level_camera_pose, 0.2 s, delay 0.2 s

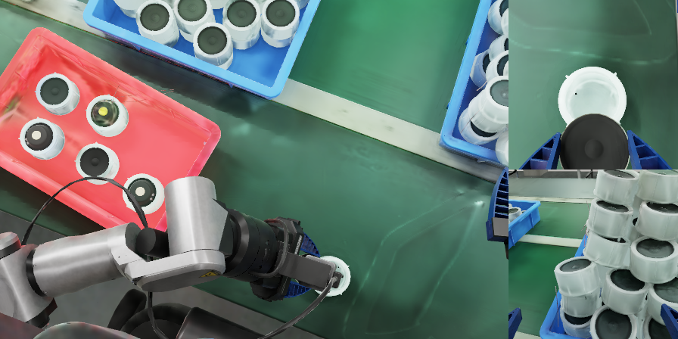R 390 810 114, 7 29 95, 99 5 -9, 102. L 84 973 -1, 58 80 -17, -28 0 -96, 48. Camera 1047, 0 99 16, 100 0 0
R598703279507529595599505491102 L521743250558580483472500404048

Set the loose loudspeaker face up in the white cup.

L524743249558580483472500404035
